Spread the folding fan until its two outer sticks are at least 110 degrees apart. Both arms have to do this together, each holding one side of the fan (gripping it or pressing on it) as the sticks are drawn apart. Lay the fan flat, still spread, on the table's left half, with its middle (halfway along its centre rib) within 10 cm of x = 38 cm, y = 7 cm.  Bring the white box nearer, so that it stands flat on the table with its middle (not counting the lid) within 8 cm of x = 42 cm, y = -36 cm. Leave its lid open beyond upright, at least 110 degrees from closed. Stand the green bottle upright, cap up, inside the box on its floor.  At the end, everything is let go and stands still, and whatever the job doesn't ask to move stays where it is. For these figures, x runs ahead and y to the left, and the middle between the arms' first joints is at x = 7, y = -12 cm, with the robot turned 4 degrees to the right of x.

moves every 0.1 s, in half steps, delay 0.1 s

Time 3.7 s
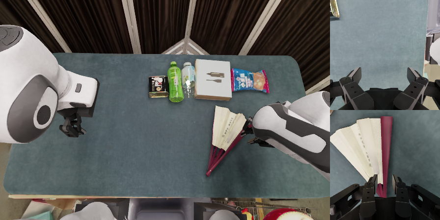C568 R581686295478597498570514430030e570547212 L441640298501600499494499400085e432554181

R455556460
R460554461
R462550465
R472536473
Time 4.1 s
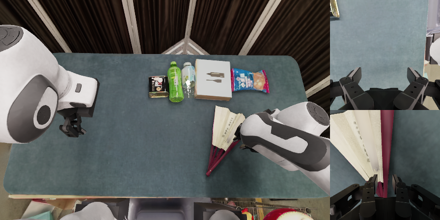C568 R576693291477597498570515430030e570547216 L441640298501600499494499400085e432554181

R477532478
R482528483
R485528485
R487526484
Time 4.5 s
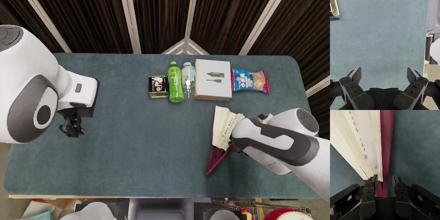C568 R572698289477597498570514430030e568547220 L441640298501600499494499400085e432554181

R491520487
R494518489
R494518491
R495520493
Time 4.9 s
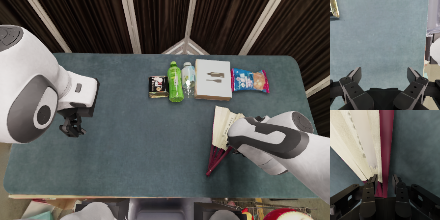C568 R571701288478597498570514430030e567547224 L441640298501600499494499400085e432554181

R495522493
R495518493
R497512494
R500506498
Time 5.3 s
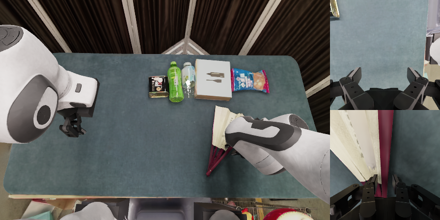C568 R571703287478597498570514430030e565548227 L441640298501600499494499400085e432554181

hold
hold
hold
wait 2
R498500498500500500470
